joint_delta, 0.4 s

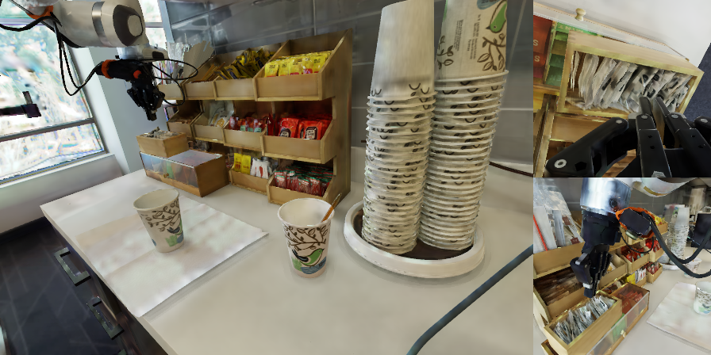R joints -18 30 57 -90 -19 119 23, 612 364 224, 9 24 -97, -33 92 20, 10. Camera 213 -511 335, 66 64 -39, 66 -74 -11

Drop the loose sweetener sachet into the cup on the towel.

R523524480502483520507501
